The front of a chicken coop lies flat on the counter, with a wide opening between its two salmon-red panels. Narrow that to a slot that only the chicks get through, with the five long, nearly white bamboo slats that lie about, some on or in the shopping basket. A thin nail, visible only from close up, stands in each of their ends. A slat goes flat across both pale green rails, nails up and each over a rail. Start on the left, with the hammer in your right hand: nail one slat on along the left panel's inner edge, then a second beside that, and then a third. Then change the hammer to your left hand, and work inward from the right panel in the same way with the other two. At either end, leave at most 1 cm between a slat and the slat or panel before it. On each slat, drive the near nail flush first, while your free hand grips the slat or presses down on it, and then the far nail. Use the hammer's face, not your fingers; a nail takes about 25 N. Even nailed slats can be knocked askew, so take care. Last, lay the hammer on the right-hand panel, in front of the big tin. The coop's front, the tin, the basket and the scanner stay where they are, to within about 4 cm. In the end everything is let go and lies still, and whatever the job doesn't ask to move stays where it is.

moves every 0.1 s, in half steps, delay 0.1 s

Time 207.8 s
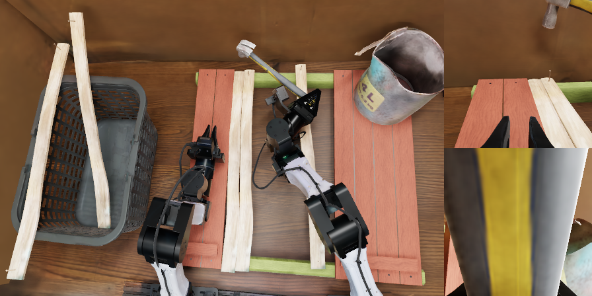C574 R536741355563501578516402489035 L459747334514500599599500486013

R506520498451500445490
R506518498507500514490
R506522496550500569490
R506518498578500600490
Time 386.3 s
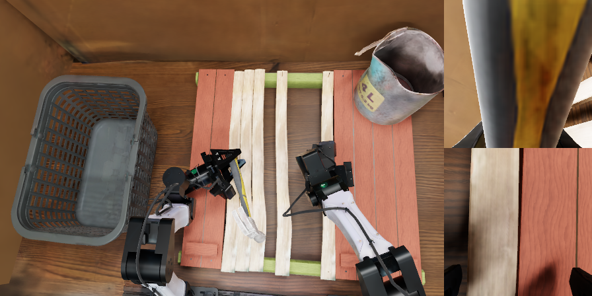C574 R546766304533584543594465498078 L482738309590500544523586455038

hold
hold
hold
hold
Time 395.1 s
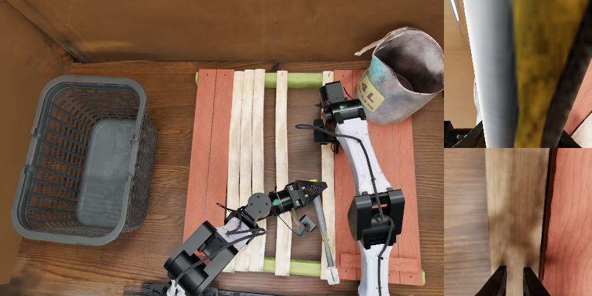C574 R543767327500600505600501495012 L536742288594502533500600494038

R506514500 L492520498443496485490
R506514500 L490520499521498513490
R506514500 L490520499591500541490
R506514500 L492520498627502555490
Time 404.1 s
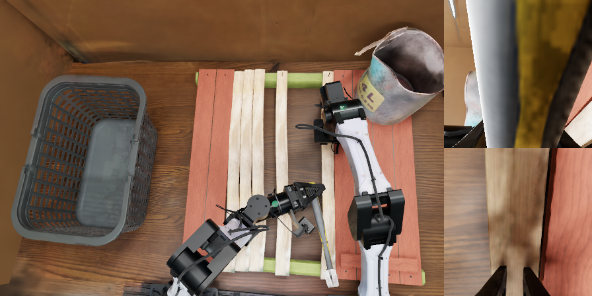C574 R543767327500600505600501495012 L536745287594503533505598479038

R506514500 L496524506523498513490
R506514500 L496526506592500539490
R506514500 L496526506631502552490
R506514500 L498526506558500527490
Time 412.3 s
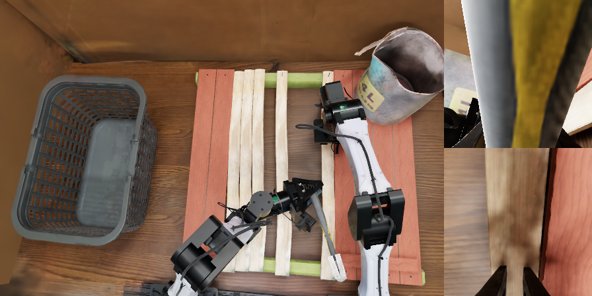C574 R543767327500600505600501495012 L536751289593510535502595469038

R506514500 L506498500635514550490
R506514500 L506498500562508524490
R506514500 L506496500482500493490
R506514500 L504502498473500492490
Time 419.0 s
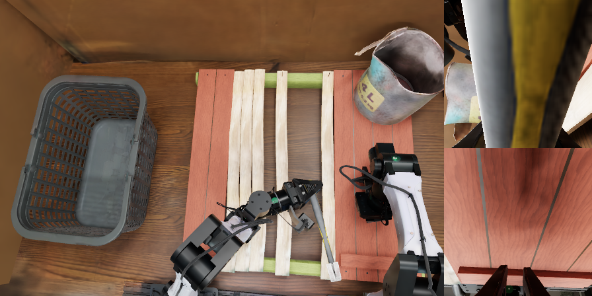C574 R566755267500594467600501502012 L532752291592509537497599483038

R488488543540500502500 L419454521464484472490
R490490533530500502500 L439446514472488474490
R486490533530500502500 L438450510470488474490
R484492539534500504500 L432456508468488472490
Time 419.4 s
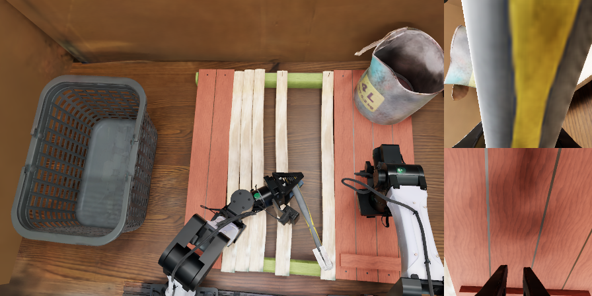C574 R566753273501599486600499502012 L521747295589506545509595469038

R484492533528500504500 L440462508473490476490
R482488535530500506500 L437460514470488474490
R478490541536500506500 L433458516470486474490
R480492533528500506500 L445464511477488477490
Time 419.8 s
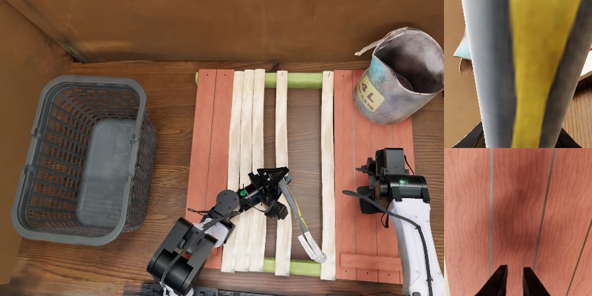C574 R566751279501600506600498502012 L511743298585503552523588458038

R478488531530498506500 L449466523479482479490
R475488544536498506500 L452476533479476481490
R473484548545498507500 L451478555483462485490
R473482548545498507500 L454478573489450487490
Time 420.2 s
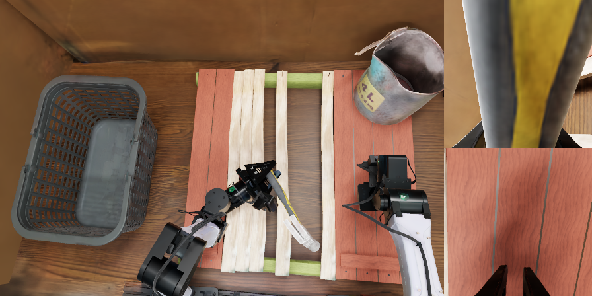C574 R565749286502596529600498502012 L504740303580502560535580451038

R473484544545498507500 L459476589495442490490
R471488546543498508500 L464468600501440490490
R471492544543498508500 L466474602502438492490
R473496544543498510500 L468486600500438494490
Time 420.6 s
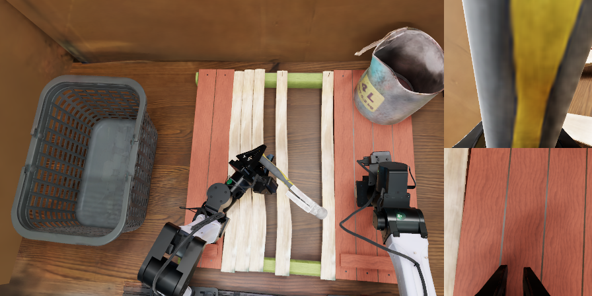C574 R564746295501584555600497502012 L499738316562501579549577460038

R472500542541498510500 L466490598500436494490
R472502542541496508500 L464482598502436494490
R470502542541496508500 L462476596504436494490
R472504540541496508500 L461470594504436494490
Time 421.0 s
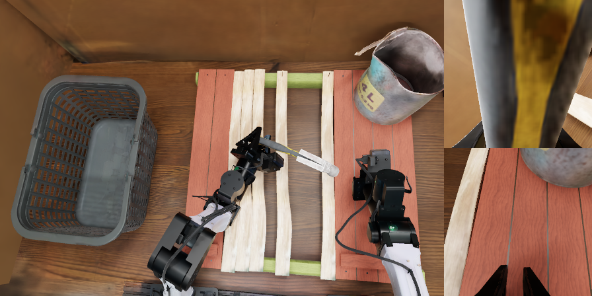C574 R563745303500565576600498501012 L496740330537504593558577473038

R474506540541496508500 L465470588506436496490
R474514540538496506500 L471468582506438500490
R474526538532496506500 L476468574506440506490
R476528537532496506500 L482466567507442512490
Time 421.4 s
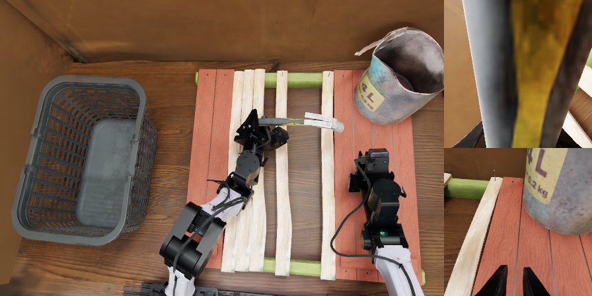C574 R561742312498538593600498502012 L494742344510508599561578488038

R476526539532498506500 L486462561507442518490
R476528539532498506500 L489460557507444522490
R478530535528498504500 L489460553508444526490
R482532529522498505500 L491458551505446524490
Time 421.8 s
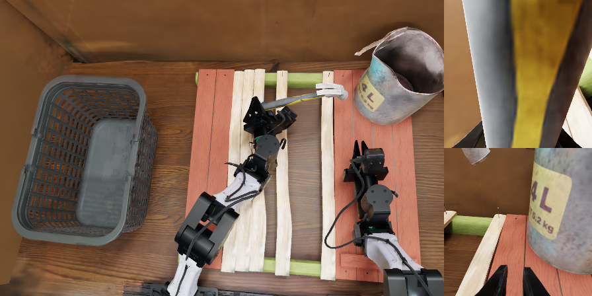C574 R559741319498512599600498502012 L494743354484509598551586500038

R483532517510498503500 L488456533507458518490
R483526513504496504500 L487454525507462516490
R483512513506496504500 L491452525509466516490
R483508513506496504500 L497450524509470514490
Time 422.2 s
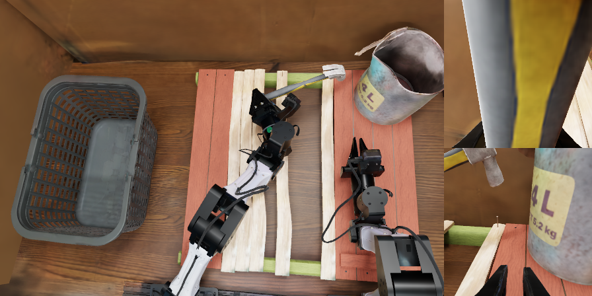C574 R559744321498505600600498502012 L493744360466508594538592506038

R483508513504496504500 L497458518505474518490
R483504511502496504500 L499464512499478520490
R483502511 L499466510499482520490
R483500511 L500466506497488524490
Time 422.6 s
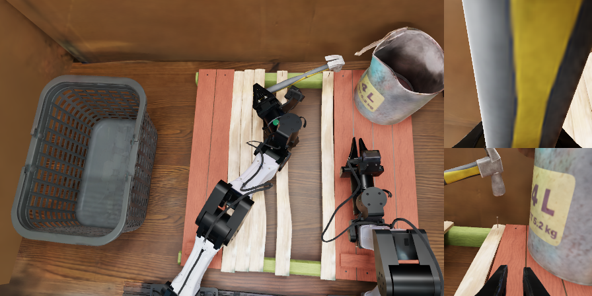C574 R559745321498505600600498502012 L493745363457507590526597505038

R483500511 L502466502498492526490
R487498511 L504462502499494520490
R493496510 L504460502503494514490
R496494506 L504452502508494506490
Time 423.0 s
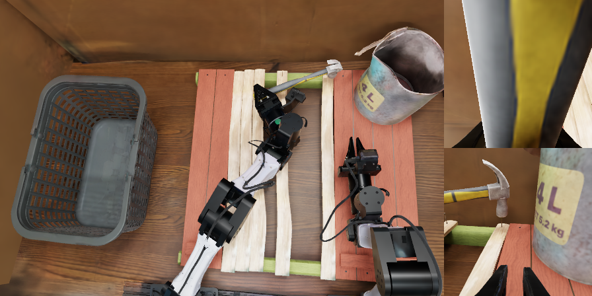C574 R557745322497504600600499503012 L492748363455507589510599497038

R498496504 L506448502512494499490
L504450502512494495490
L504454502512494495490
L504456502512496493490
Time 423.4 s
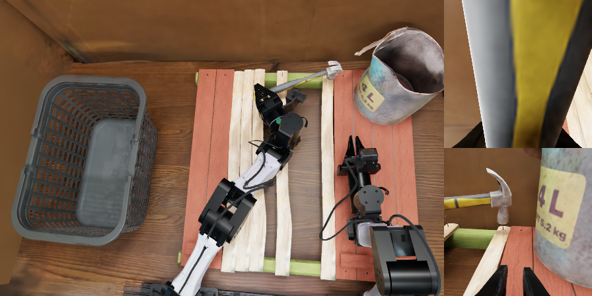C574 R557745323497504600600500503012 L493747363455506589508600497038

L504456502512496493490
L504460500512496493490
L502466500510498493490
L502478500506498496490
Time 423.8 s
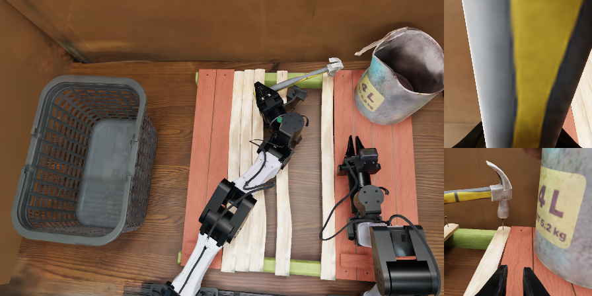C574 R557745323497504600600500503012 L493743364453503588510599502038

L500490500
L500490500
L500492500
L500494500
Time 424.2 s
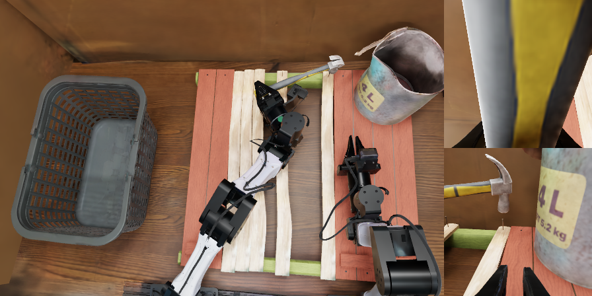C574 R557745323497504600600500503012 L493743364453503588510599502038

L500494500
L502496506505500490490
L505498510509500479490
L505500514511500475490
L505506510527500448490
L502514506540498426490
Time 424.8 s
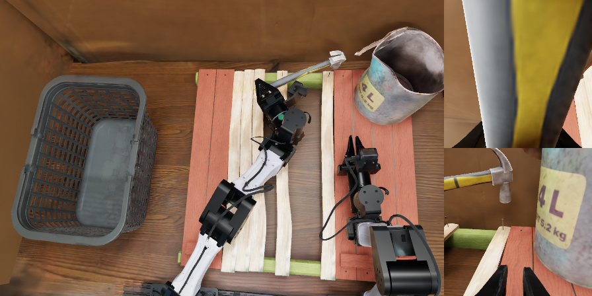C574 R557745323497504600600500503012 L494740365453503588521597508038

L500520504509500481490
L500520504475502544490
L500526502442504602490
L498534502424506633490
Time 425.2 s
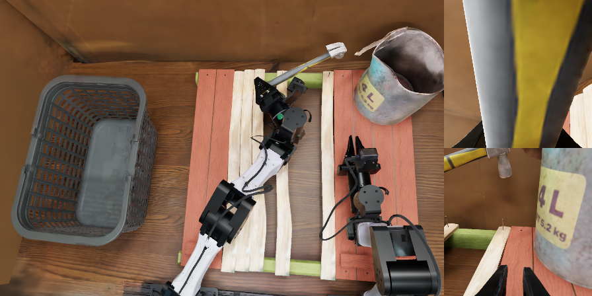C574 R557745323497504600600500503012 L494738365453502588521597509038

L498534502462504562490
L498534502505500486490
L498532502541498419490
L498532502559498384490
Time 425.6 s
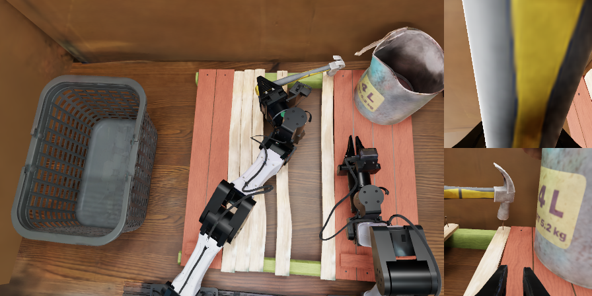C574 R557745323497504600600500503012 L494740365453503588507600500038

L498528502525500448490
L498528502485502523490
L498530500447504591490
L498530500427504626490
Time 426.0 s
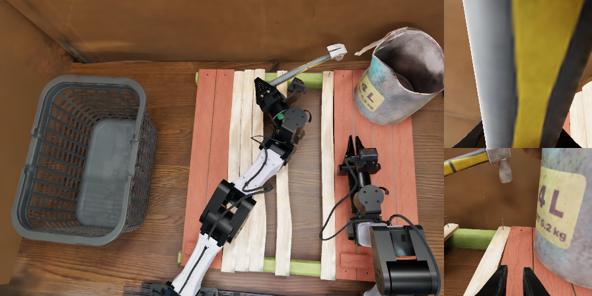C574 R557745323497504600600500503012 L494739365453502588519598508038

L498532500463502560490
L498532502505500484490
L498532502539498420490
L498532500559496384490
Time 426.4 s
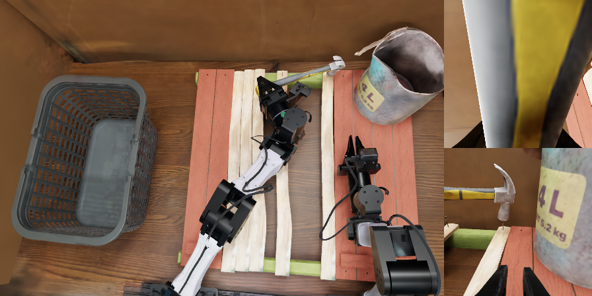C574 R557745323497504600600500503012 L494740365453503588507600500038

L496528500525498448490
L498528500485502525490
L496530500447504591490
L496532500427504628490
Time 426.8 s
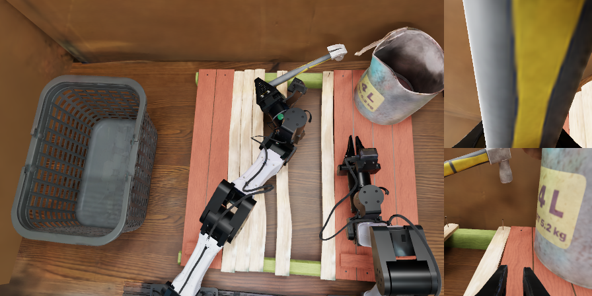C574 R557745323497504600600500503012 L494739365453502588520598508038

L496534500463502560490
L498536500505500484490
L496534500539498420490
L496534500559498384490
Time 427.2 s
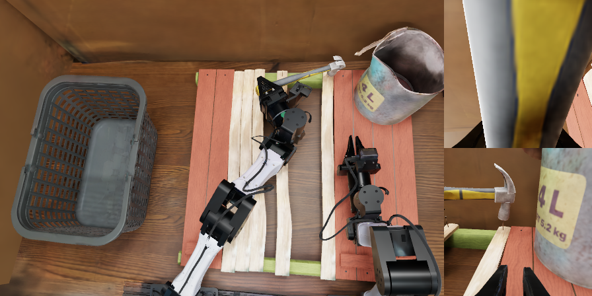C574 R557745323497504600600500503012 L494740365453503588508600501038

L496532500523500451490
L496534500481502525490
L496536500445504593490
L496536500425504629490
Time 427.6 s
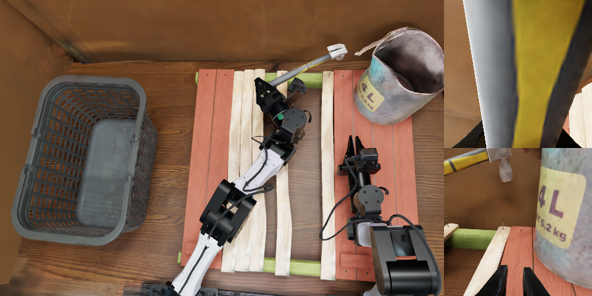C574 R557745323497504600600500503012 L494739365453502588520598509038

L496538500462502562490
L498538500503500484490
L496536500516500461490
L496534500514500469490
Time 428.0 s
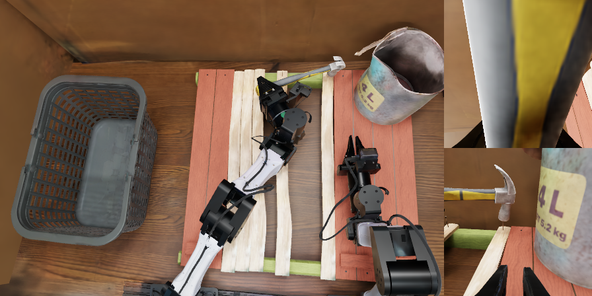C574 R557745323497504600600500503012 L494740365453503588505600499038

L496532500505500484490
L496534500
L496534500
L496534500
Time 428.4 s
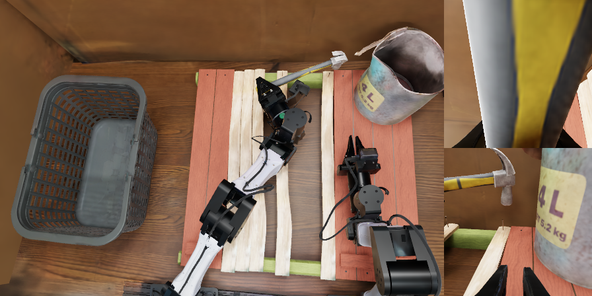C574 R557745323497504600600500503012 L494740365453502588513599504038

L496534500494500502490
L496532500494500504490
L498526500494500504490
L498516500496502504490
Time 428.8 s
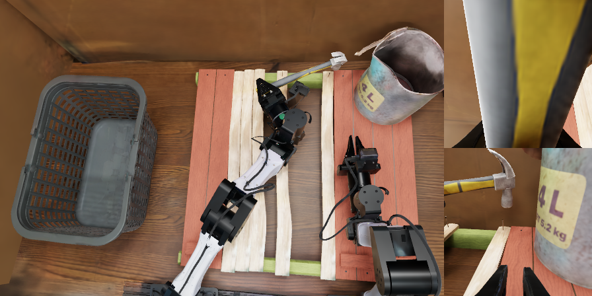C574 R557745323497504600600500503012 L495743365453504588513599503038

L498506498
hold
L500494500
L502490502
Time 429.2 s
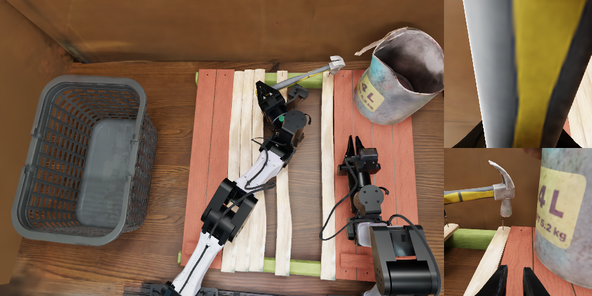C574 R557745323497504600600500503012 L494745365453504588511599501038

L502490502
L502492500
L500492500
L496488502507498488490
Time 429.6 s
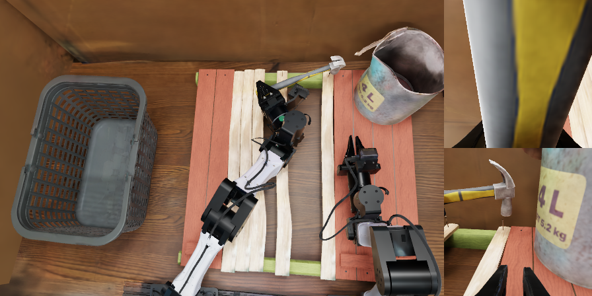C574 R557745323497504600600500503012 L494745365453504588511599501038

L492484502513498475490
L494484502531498444490
L496484500545496415490
L494482500516498471490
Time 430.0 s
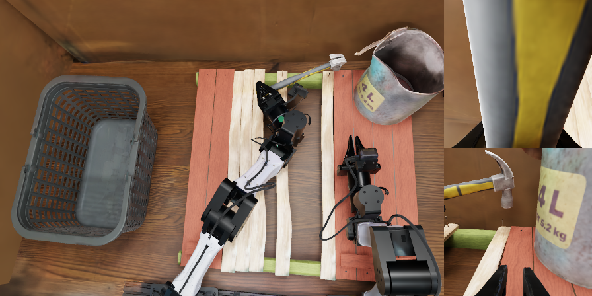C574 R557745323497504600600500503012 L495745365454504588528595510038

L494482500482500535490
L494482500451502593490
L494484500433504626490
L494484500471500556490
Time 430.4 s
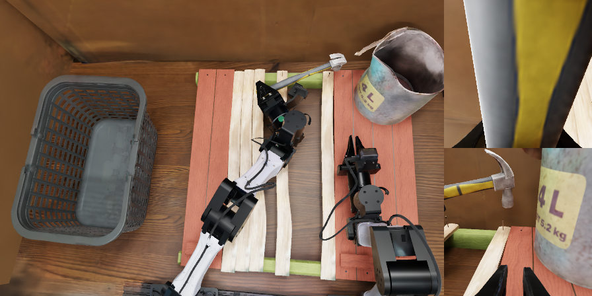C574 R557745323497504600600500503012 L495745365454504589504600497038

L494484500513498477490
L486490499543490417490
L486484499567488376490
L486484499533492442490
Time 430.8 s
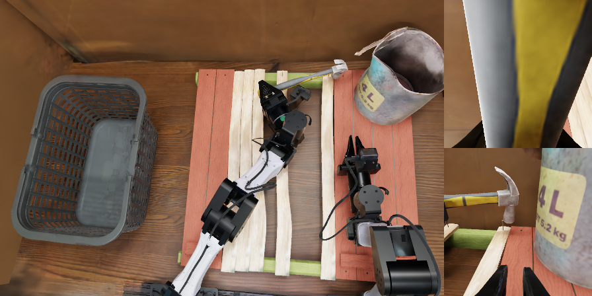C574 R557745323497504600600500503012 L496746365456505590522597505038

L486484499493494518490
L486486499455498587490
L486490499435500624490
L486490499471496556490
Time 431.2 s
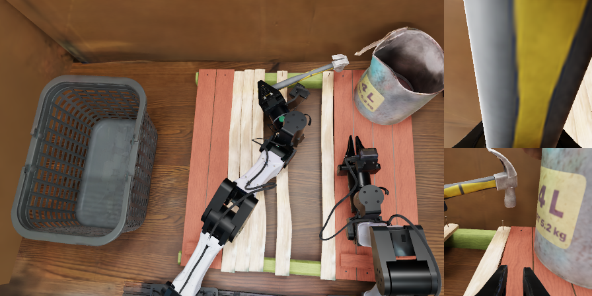C574 R557745323497504600600500503012 L496745365456504590504600498038

L486492499511494477490
L486490499547492411490
L488488499567490376490
L488486499531492442490
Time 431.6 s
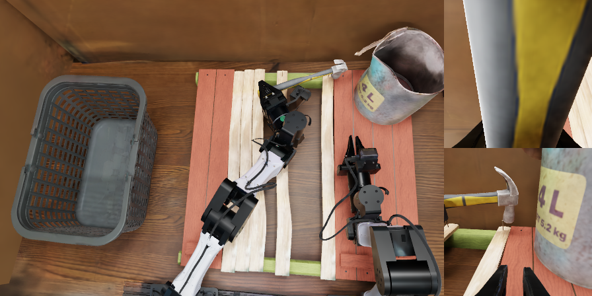C574 R557745323497504600600500503012 L496746365456505590521598506038

L488486501491496519490
L486488501455498587490
L486488499435500622490
L488490499471496554490
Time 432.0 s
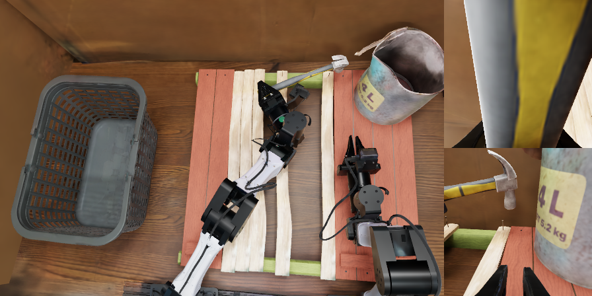C574 R557745323497504600600500503012 L496745365456504590504600497038

L488490501513494477490
L488488501547492413490
L488490501565490378490
L488490501531492442490
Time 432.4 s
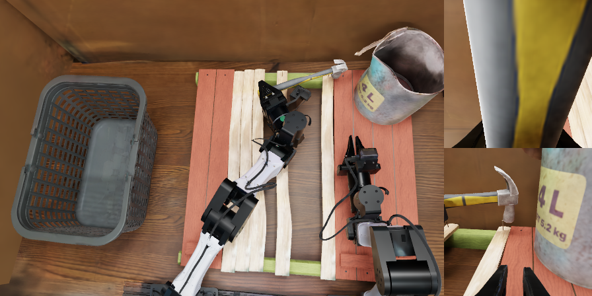C574 R557745323497504600600500503012 L496746365456505590522597506038

L488490501491496519490
L488490501455498587490
L488490499437500622490
L488492499471498554490
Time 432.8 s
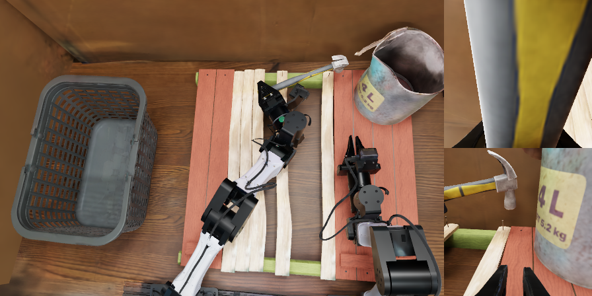C574 R557745323497504600600500503012 L496746365456504590504600497038

L488492501513494477490
L488494501547492413490
L488492501565490378490
L488492501531492442490
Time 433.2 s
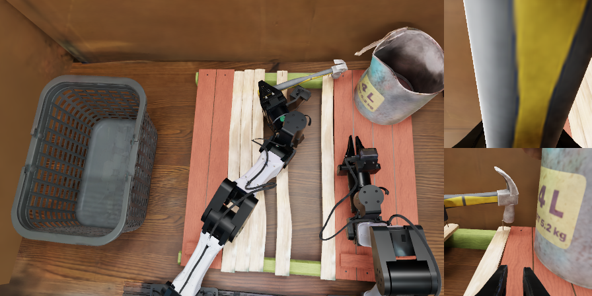C574 R557745323497504600600500503012 L496746365456504590522597506038

L488492501491496519490
L488494501455498587490
L488494499435500622490
L488494501471496554490
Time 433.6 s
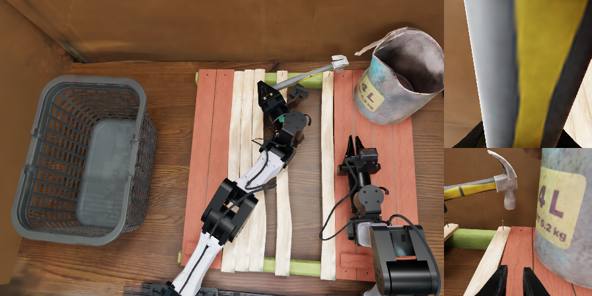C574 R557745323497504600600500503012 L496745365456504590504600497038

L488496501513494477490
L488496501547492413490
L488496501565490378490
L488496499531492444490
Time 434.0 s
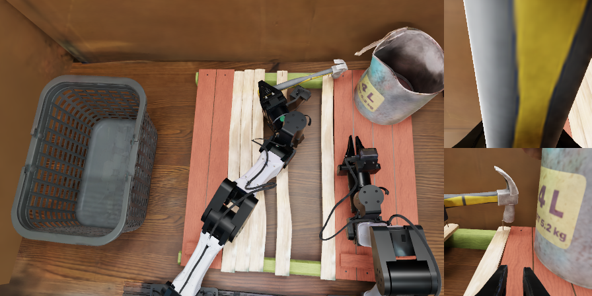C574 R557745323497504600600500503012 L496746365456504590522597506038

L488496501491496519490
L488500499453498587490
L488504499433500624490
L488504499469498556490
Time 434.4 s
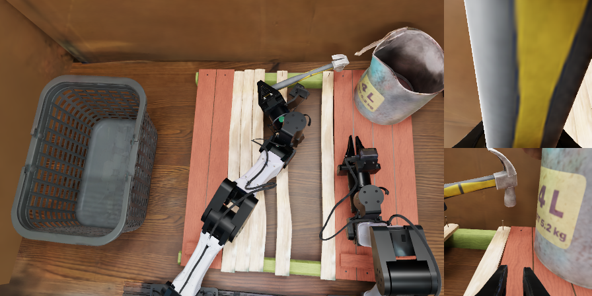C574 R557745323497504600600500503012 L496745365456503590505600499038

L488504499509494479490
L488502501545492411490
L488500501565490378490
L488500501531492442490
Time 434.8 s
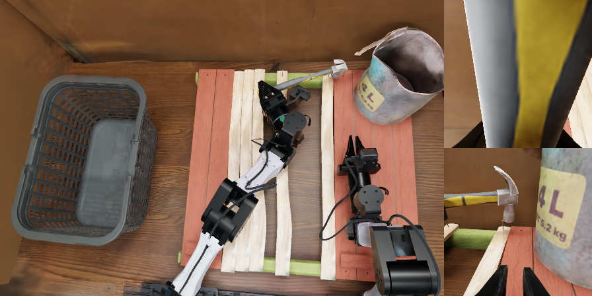C574 R557745323497504600600500503012 L495746365456504590522597507038

L488500501489496521490
L488502501453498587490
L488504501433500624490
L488504501469498556490
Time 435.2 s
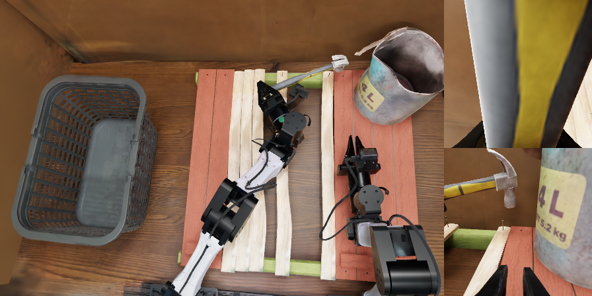C574 R557745323497504600600500503012 L495745365456504590505600498038

L490504501511494479490
L488504501545492413490
L488504501565490378490
L488504501529494442490
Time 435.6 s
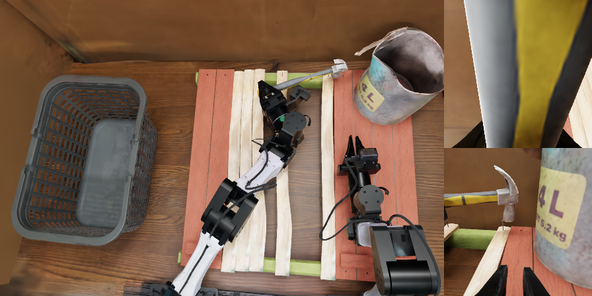C574 R557745323497504600600500503012 L495746365456504590522597507038

L488504501489496519490
L488506501453498587490
L490508501433500624490
L490508501467498558490
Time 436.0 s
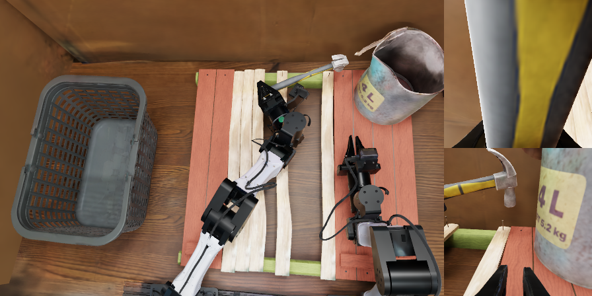C574 R557745323497504600600500503012 L495745365456503590505600499038

L490508501509494479490
L490506501545492413490
L490506501565490378490
L490506501531494444490
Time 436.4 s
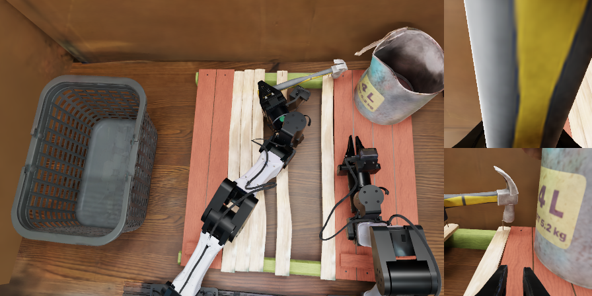C574 R557745323497504600600500503012 L495746365456504589522597507038

L490506501489496521490
L490512501451498589490
L490516499429500626490
L490516499465496558490
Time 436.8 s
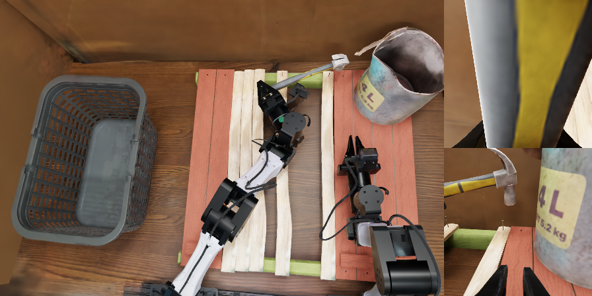C574 R557745323497504600600500503012 L495745365456503590505600499038

L490514501507494480490
L490510501523494455490
L490508501520494463490
L490506501511494479490
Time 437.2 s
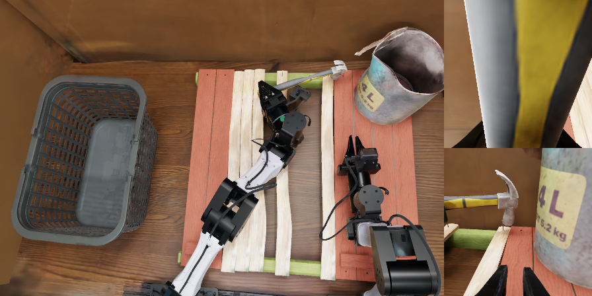C574 R557745323497504600600500503012 L495745365456504590509600501038

L490510501503494490490
L490510501502496494490
L490508501502496496490
L490508501
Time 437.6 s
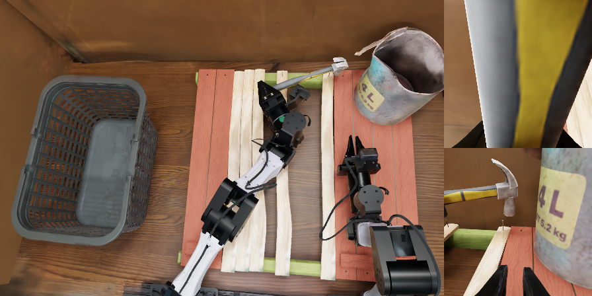C574 R557745323497504600600500503012 L495745365456504590513599503038

L490508501
L492508500
L494504500
hold
